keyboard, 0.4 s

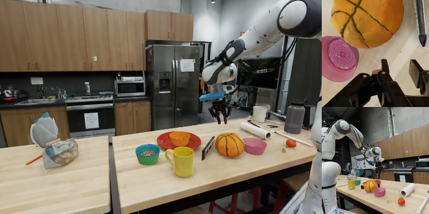R 345 314 894, 18 96 -20, -69 27 67, 34. Camera 451, 0 24 97, 100 1 0

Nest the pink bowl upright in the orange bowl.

> d71 f35 s9 e7
